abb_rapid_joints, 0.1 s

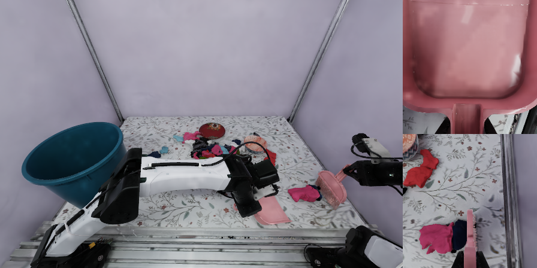R joints -36 46 43 -56 -23 -32, 204 -461 174, 62 3 -78, 6 -100 0, 7. L joints -75 144 127 -55 1 0, 147 -143 47, 8 -31 -95, -97 -25 0, 25. Camera -92 8 579, 77 2 -64, 2 -100 -1
T_ROB_R: MoveAbsJ [-35.9,45.9,43.3,-56.3,-22.8,-31.9], vmax, fine, tool0;
T_ROB_R: g_MoveTo 7.4;
T_ROB_L: MoveAbsJ [-74.7,144.0,127.1,-54.7,0.7,0.5], vmax, fine, tool0;
T_ROB_L: g_MoveTo 25.5;

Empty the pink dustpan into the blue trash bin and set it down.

T_ROB_R: MoveAbsJ [-27.2,42.4,42.3,-57.5,-21.2,-24.8], vmax, fine, tool0;
T_ROB_R: g_MoveTo 0.0;
T_ROB_L: MoveAbsJ [-74.6,145.1,129.1,-56.6,0.9,0.3], vmax, fine, tool0;
T_ROB_L: g_MoveTo 0.0;
